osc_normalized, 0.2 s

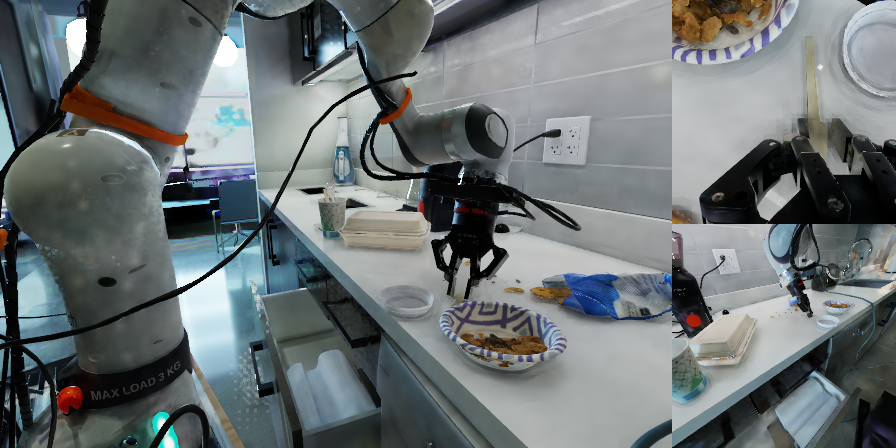R 496 -96 15, -47 -16 -87, -32 95 -1, 23. Camera -13 -449 290, 55 80 -24, 82 -58 -4

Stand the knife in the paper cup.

[0.002, 0.002, 0.006, -0.011, -0.009, 0.002, 1.00]
